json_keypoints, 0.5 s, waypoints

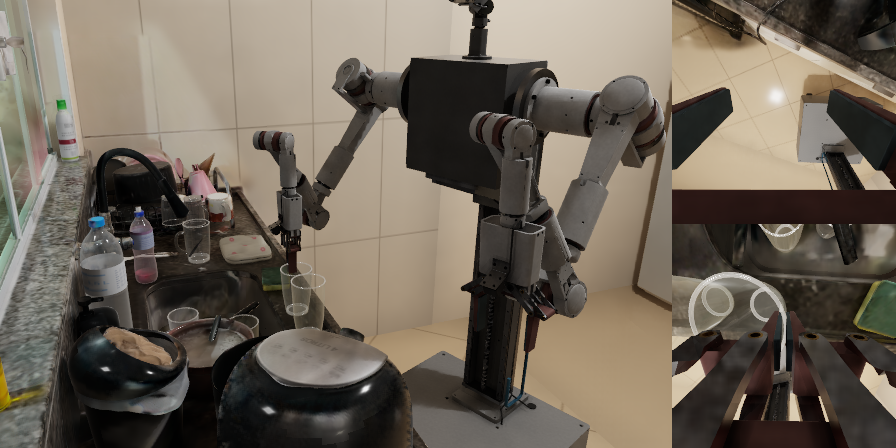R 421 -251 128, 3 5 -100, -34 -94 -5, 3. L 523 415 258, -1 3 -100, 1 -100 -3, 78. Base. Head -34 49. Camera 1234 818 730, -63 -70 -34, -74 67 0
{"right": {"points": [418.4, -257.2, 247.8, 425.4, -240.4, 128.6, 417.6, -262.4, 127.4]}, "left": {"points": [525.0, 411.9, 377.6, 524.0, 366.1, 256.4, 522.8, 464.2, 259.0]}, "base": [0.0, 0.0, 0.000], "head": [-0.599, 0.849]}

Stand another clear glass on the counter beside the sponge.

{"right": {"points": [415.6, -260.0, 231.8, 427.7, -230.0, 113.4, 409.9, -278.8, 110.6]}, "left": {"points": [525.0, 412.0, 377.9, 525.1, 366.1, 256.7, 523.7, 464.3, 259.3]}, "base": [-0.2, -0.2, -0.001], "head": [-0.597, 0.848]}
